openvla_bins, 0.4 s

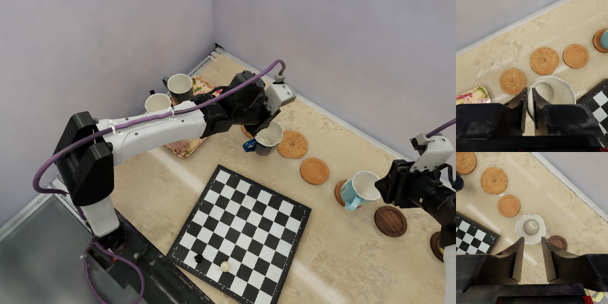R 383 74 593, -4 -36 93, 100 -6 2, 34. L 109 -86 709, 71 -8 70, 43 84 -34, 10. Camera 762, -1 -42 -91

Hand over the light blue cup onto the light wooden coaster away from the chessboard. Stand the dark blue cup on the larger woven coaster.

128 128 128 128 128 128 100 157 112 122 124 113 91 0
